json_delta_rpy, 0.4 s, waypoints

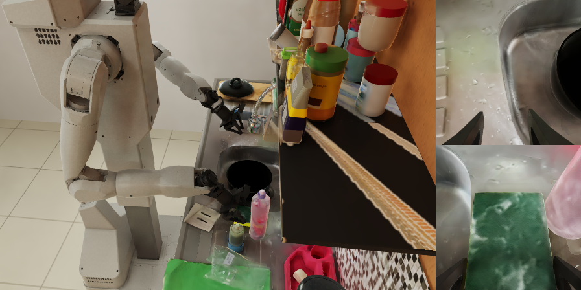R 501 -253 26, 70 -11 -70, -14 -99 2, 79. L 479 190 87, 71 -16 -69, -21 -98 1, 40. Base. Head 0 52. Camera 459 -1148 1144, -5 76 -65, 100 7 0

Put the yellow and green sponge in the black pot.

{"right": {"position": {"x": -0.2, "y": 0.1, "z": 0.2}, "rotation": {"roll": 0.0, "pitch": 0.1, "yaw": 0.1}, "grip": 0.66}, "left": {"position": {"x": 0.0, "y": 0.1, "z": -0.1}, "grip": 0.46}}
